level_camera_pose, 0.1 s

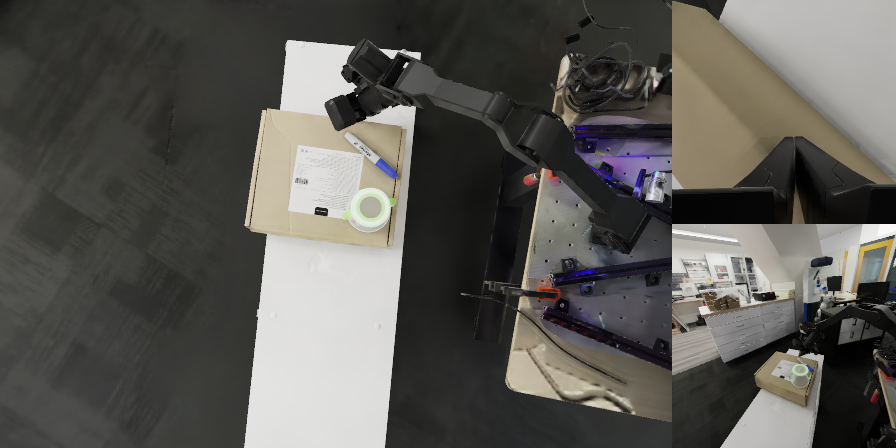R 24 1442 334, -53 84 -11, 74 52 43, 0. Camera 1530, 0 100 7, 100 0 0
R506860333447584489574552543000

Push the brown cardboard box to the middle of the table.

R506861329448585487573551545000
